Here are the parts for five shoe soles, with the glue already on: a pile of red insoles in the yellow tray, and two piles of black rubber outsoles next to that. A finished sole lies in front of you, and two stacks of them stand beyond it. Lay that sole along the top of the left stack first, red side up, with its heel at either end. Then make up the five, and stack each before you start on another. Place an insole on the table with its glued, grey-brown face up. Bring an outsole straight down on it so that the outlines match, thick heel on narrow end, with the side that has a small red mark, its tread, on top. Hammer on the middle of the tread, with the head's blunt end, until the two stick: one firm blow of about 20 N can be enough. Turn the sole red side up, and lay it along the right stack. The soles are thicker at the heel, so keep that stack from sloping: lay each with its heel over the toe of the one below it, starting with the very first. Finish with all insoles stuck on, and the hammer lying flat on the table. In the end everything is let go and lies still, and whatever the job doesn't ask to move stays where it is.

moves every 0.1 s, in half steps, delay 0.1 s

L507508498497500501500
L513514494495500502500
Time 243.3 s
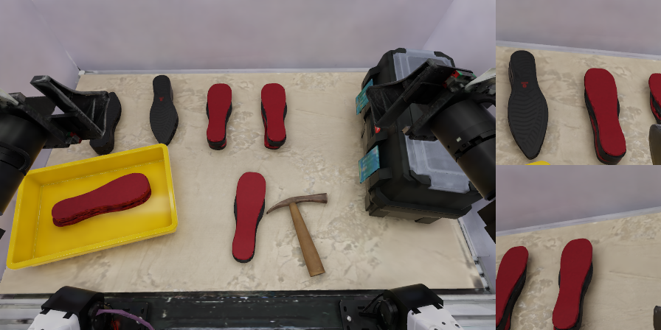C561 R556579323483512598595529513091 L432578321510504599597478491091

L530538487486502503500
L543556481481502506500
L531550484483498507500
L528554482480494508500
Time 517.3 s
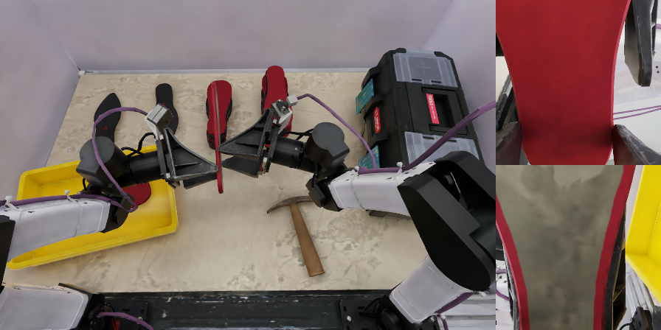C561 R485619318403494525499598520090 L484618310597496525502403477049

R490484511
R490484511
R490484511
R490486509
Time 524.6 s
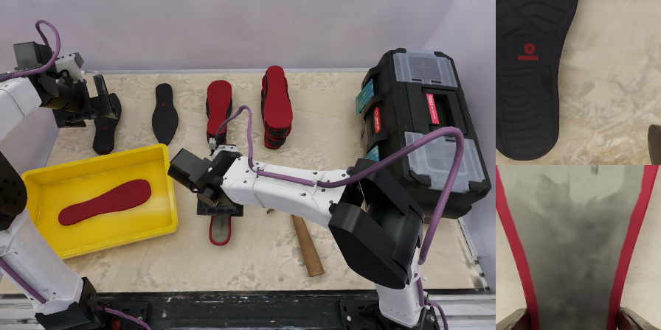C561 R482665305497594534600504498050 L396651366500584554597487519089

R514524497502506494490 L478522507486506514500
R515524495502506494490 L483522507489506513500
R517524493500506494490 L485522505489506513500
R517524493501506492490 L490518503490506509500
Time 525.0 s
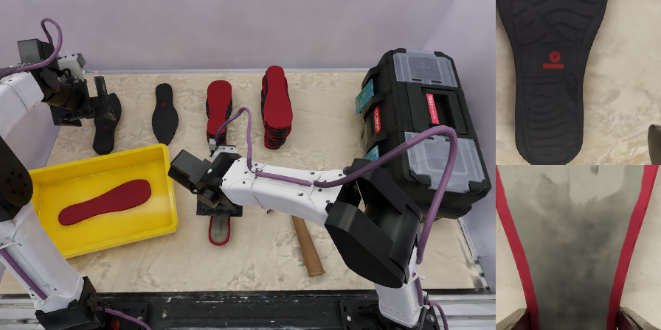C561 R482667306497594535600505497050 L393652368495586551598494519089

R518524492499506491490 L492516505490506509500
R520526492499506491490 L491516507490506509500
R520522492500506494490 L492516504491504507500
R518518492500506494490 L496516501494504504500
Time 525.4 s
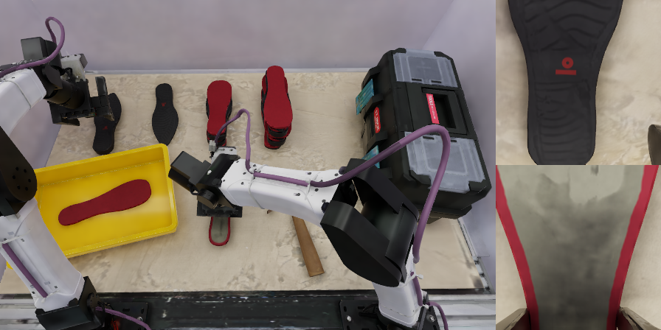C561 R482668306497594534600504497050 L391653369492587548598499518089

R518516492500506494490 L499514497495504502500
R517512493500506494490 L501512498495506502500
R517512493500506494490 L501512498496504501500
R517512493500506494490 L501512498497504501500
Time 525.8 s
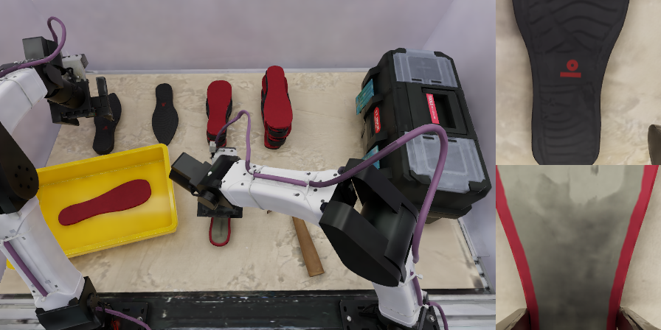C561 R482669306497594535600504497050 L391654369492588547598500518089

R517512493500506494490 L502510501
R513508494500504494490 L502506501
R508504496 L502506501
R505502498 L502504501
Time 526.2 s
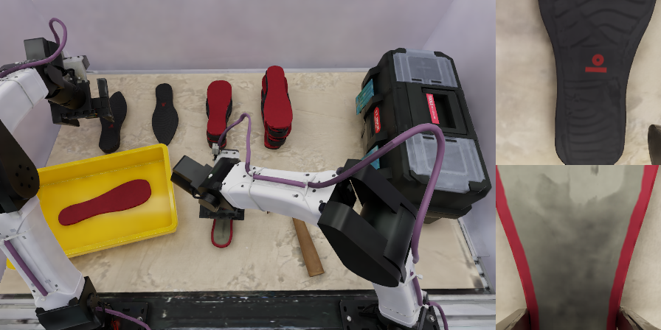C561 R483670305500594535600502495050 L391655369492588547599500517089

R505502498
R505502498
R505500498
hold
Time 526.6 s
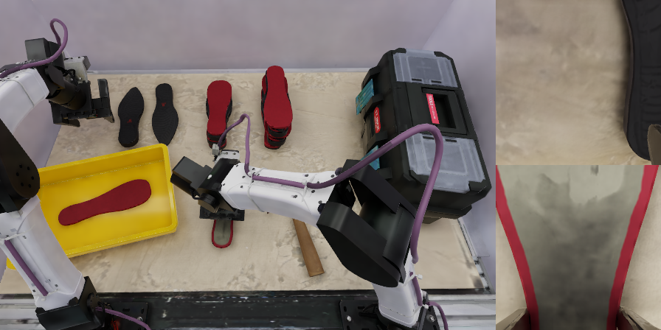C561 R484671305501594535600501495050 L391655369492588546599500516089

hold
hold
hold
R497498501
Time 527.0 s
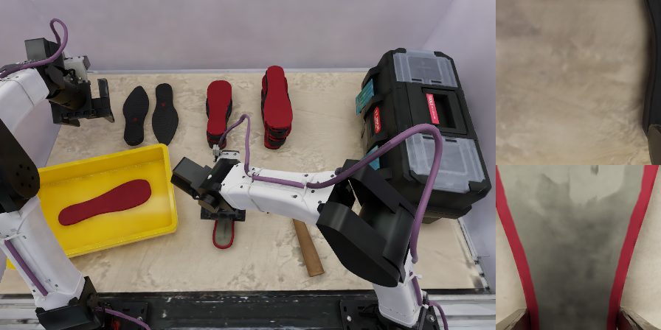C561 R484671305502594534600500495050 L391655369492588547599500516089

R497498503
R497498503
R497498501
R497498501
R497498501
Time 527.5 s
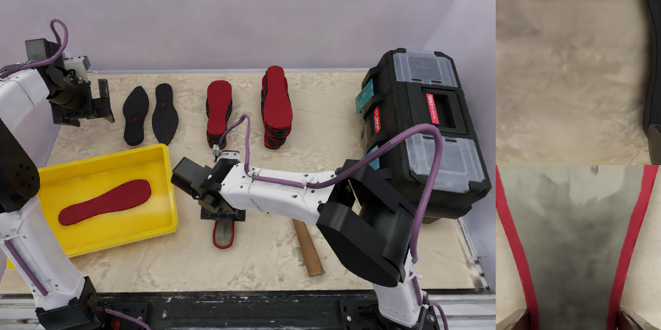C561 R484671305502594534600500495050 L391655369492588547599500516089

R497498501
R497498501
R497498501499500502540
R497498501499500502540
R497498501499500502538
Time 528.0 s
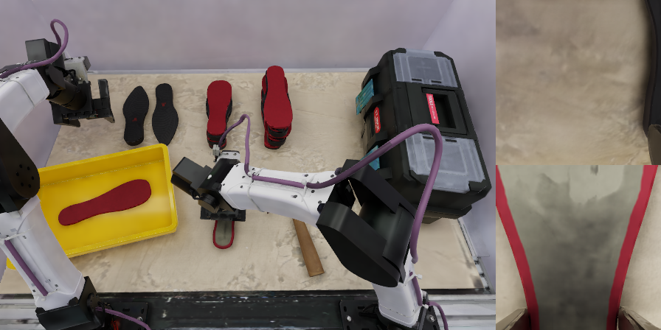C561 R484671305502594534600500495086 L391655369492588547599500516089

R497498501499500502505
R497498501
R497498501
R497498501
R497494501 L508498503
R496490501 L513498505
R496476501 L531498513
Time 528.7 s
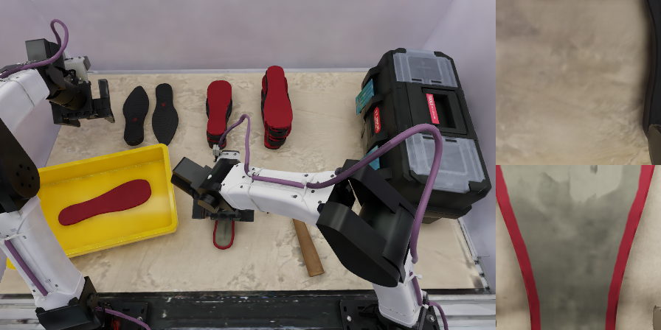C561 R484671305502594534600500495089 L392655369492588547599500516089

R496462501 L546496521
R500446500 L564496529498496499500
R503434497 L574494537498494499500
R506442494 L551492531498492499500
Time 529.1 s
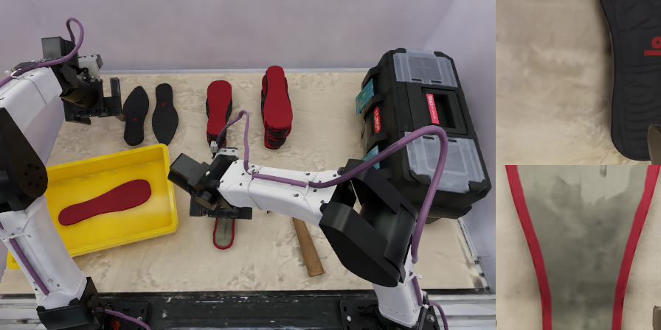C561 R483667305501594535600500495089 L401655373494588547599500513089

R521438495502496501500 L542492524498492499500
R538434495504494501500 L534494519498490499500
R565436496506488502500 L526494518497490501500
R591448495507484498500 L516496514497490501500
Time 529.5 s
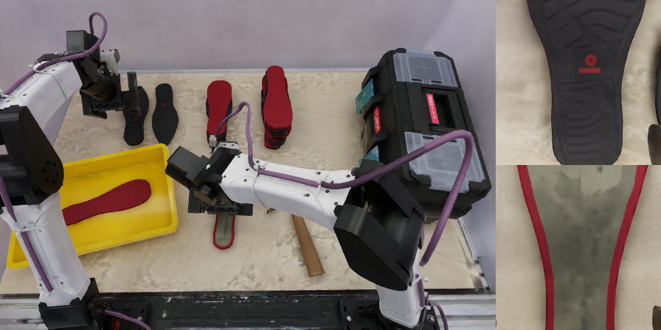C561 R485659305499593536600502497089 L409655376494588547599499514089

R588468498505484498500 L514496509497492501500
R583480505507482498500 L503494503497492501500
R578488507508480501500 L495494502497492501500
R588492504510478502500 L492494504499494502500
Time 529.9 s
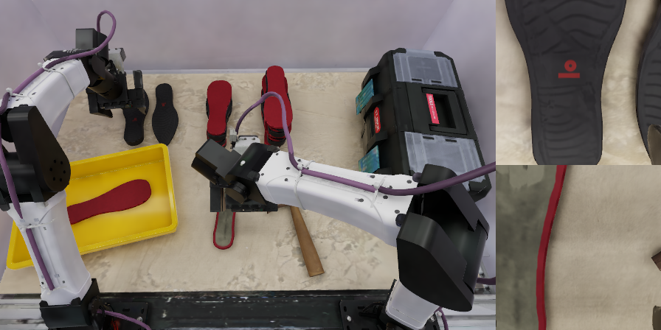C561 R499656305499593538600499503089 L412655377494589546599500515089

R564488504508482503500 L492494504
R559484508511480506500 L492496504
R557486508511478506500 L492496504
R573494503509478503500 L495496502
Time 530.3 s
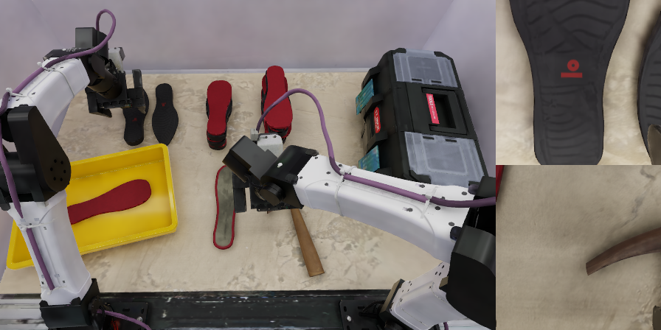C561 R510654305496591541599500510089 L411654377492589546599500516089

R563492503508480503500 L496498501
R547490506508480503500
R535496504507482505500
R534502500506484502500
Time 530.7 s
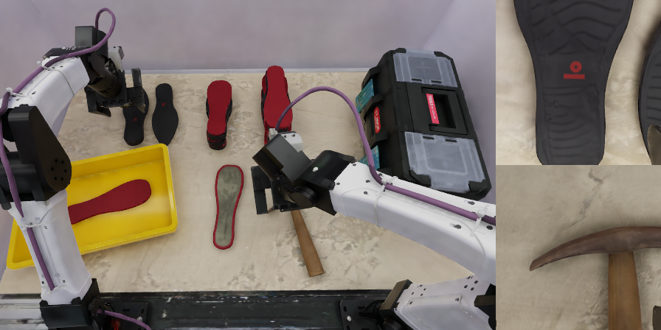C561 R520653306493590543599499517089 L411654377492589545599500517089

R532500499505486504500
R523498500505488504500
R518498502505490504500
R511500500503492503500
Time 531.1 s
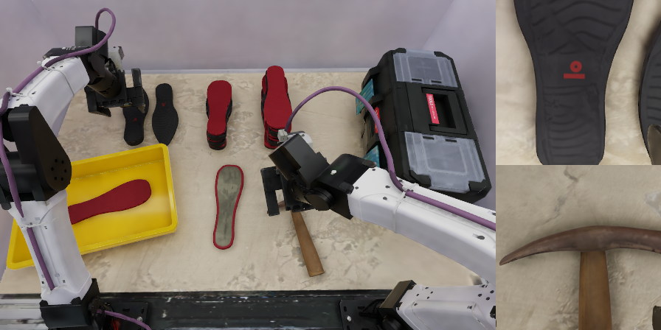C561 R525652306492589544598499520089 L411654377492589545599500517089

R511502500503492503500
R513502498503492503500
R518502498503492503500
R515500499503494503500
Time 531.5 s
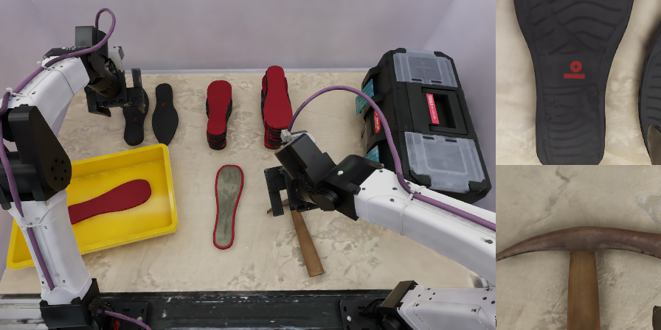C561 R527652306491589545597499523089 L411654377492589545599500517089

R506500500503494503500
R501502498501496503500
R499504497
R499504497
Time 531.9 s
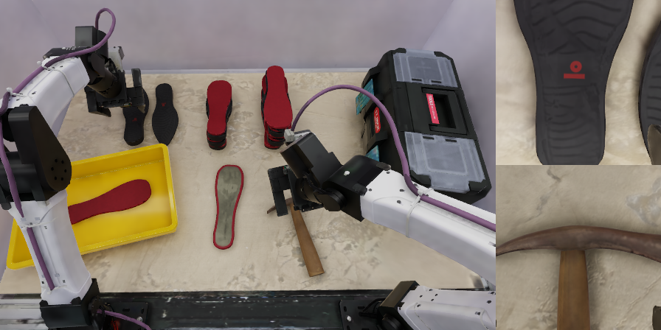C561 R528652307491589545597498524089 L411654377492589545599500517089

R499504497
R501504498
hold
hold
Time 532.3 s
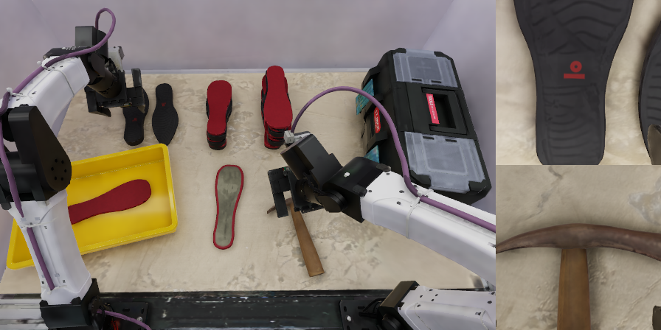C561 R528653306490589545597499525089 L411654377492589545599500517089

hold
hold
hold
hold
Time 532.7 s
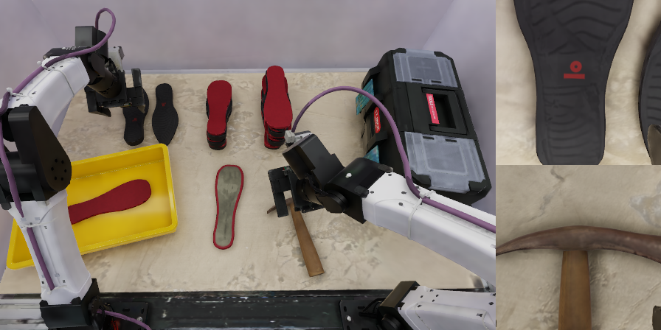C561 R528652307489588545597500525089 L411654377492589545599500517089

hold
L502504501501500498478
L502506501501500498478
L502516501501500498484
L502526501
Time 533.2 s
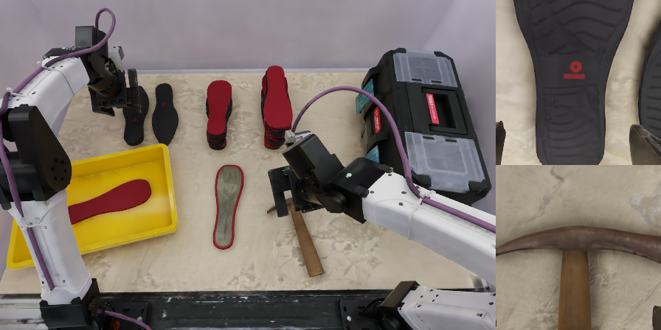C561 R528652307489588545597500525089 L411654377492589546599500517068

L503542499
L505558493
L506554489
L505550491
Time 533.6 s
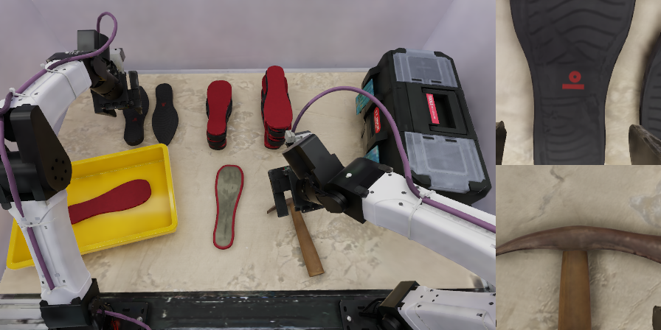C561 R528652307489588545597500525089 L411659378492588546599500517068

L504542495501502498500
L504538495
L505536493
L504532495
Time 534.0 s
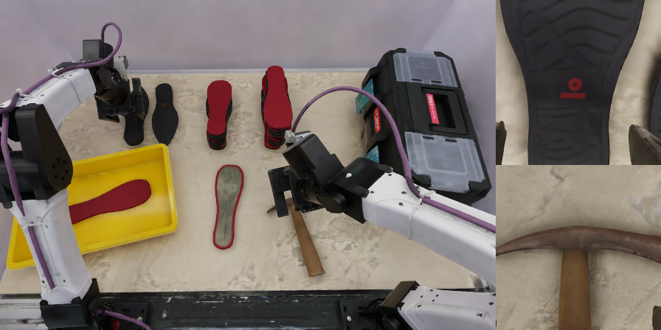C561 R528652307489588545597500525089 L411663378492588546599500517068

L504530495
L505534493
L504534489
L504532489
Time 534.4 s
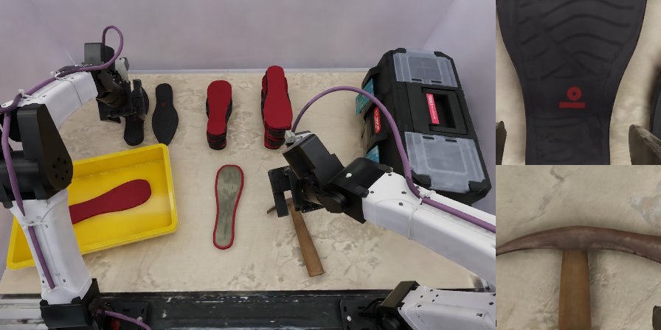C561 R528652307489588545597500525089 L411665378492587548599500517068

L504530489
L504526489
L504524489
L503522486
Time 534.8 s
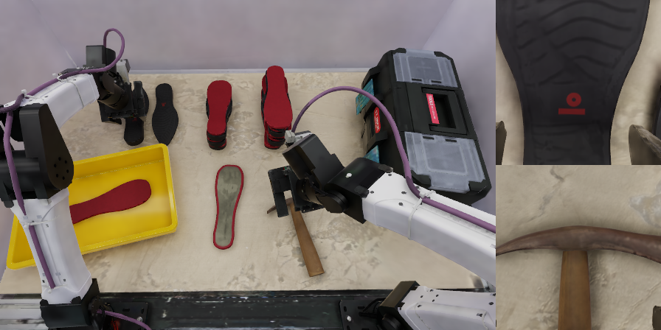C561 R528652307489588545597500525089 L411666379492587548599500517068

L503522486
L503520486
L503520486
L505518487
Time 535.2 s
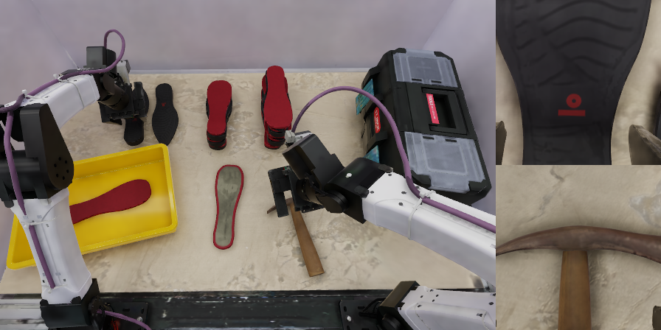C561 R528652307489588545597500525089 L411667378492588547599500517068

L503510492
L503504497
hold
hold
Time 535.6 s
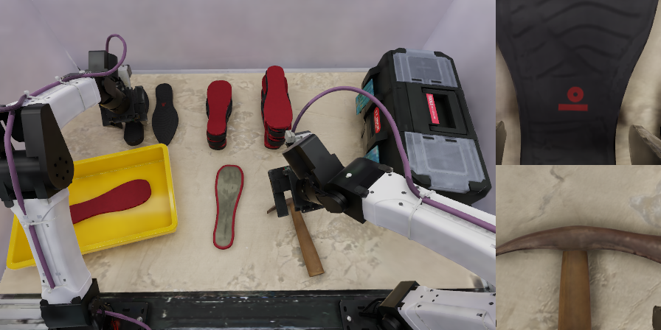C561 R528652307489588545597500525089 L411669377492588546599500517068

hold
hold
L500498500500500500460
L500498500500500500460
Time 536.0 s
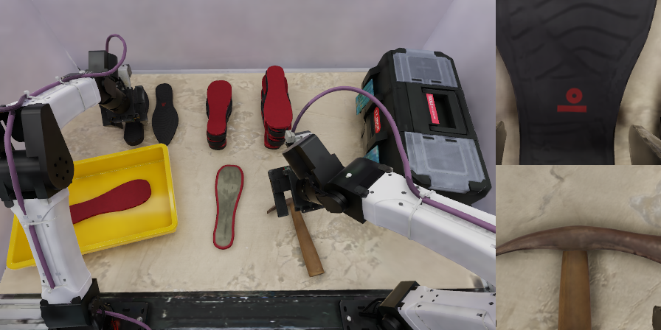C561 R528652307489588545597500525089 L412669377493588546599500517058

L500498500500500500460
L498498499499500502460
L498498499499500502460
L498498499499500502460
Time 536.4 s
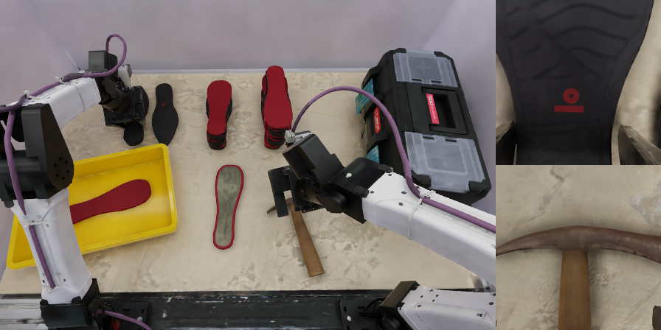C561 R528652307489588545597500525089 L412669377493588546599499517056

L498488499
L498480499
L498454499
L498426499
L503390499
L504360499
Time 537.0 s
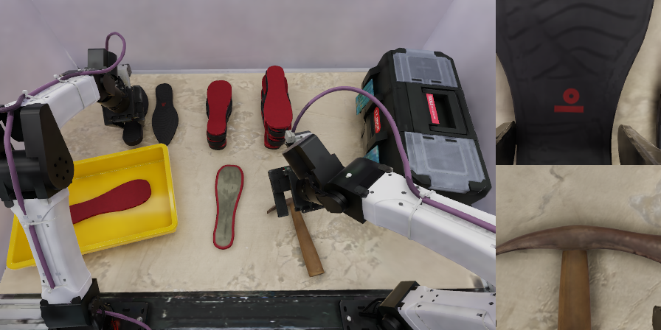C561 R528652306489589545597500525089 L412665376493590544599500517055

L519352483506502500490
L533354463
L551372442
L564384434506502500490
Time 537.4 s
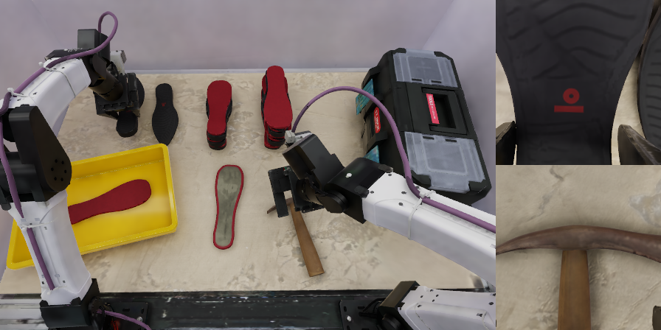C561 R528652306489589545597500525089 L414652373494590543599500515055

L565406432506502500490
L561428426
L556442427
L554446426504496501490
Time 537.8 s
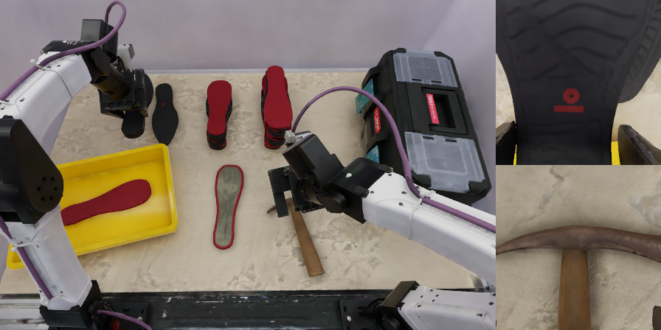C561 R528652306489589545597500525089 L425644363496591542599499511055

L540446448506496500490
L539444450509496499490
L539446446508494501490
L546450432506496500490
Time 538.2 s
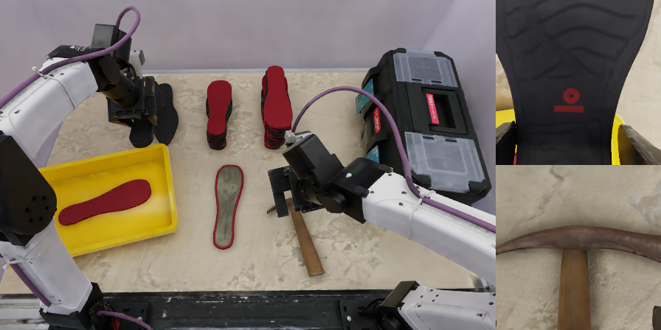C561 R528652306489589545597500525090 L432641354497591541599499510055

L542450449508496501490
L542452447511496500490
L538458441508494501490
L543466428506496502490
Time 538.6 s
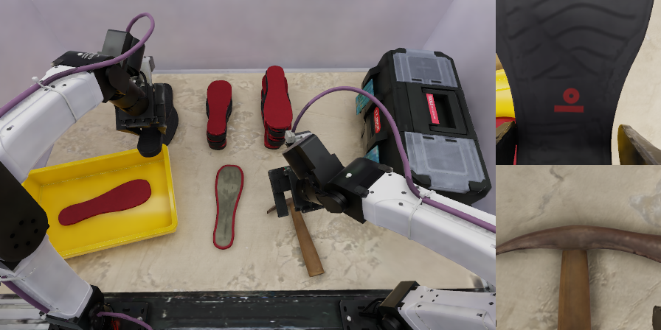C561 R528652306489589545597500525090 L440639346497591541600499508055

L536464447508496501490
L536464447508496501490
L534470442508494501490
L542476430508496503490
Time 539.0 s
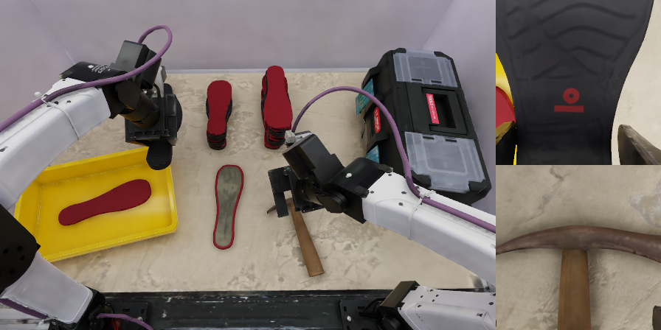C561 R528652306489589545597500525090 L447637337498591541600499506055

L534474442508496501490
L535476445508496501490
L530480445508494501490
L537488433508496501490
